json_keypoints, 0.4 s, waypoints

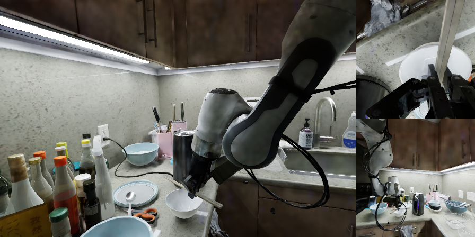R 569 130 97, 33 3 -94, -13 99 -1, 13. Camera 173 464 419, 80 -58 -15, -59 -81 -4
{"arm": {"points": [529.0, 126.3, 209.8, 571.0, 113.7, 96.9, 566.9, 146.2, 96.4]}}

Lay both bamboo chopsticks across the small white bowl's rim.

{"arm": {"points": [550.3, 132.4, 175.4, 590.8, 128.2, 62.1, 587.9, 148.3, 62.1]}}
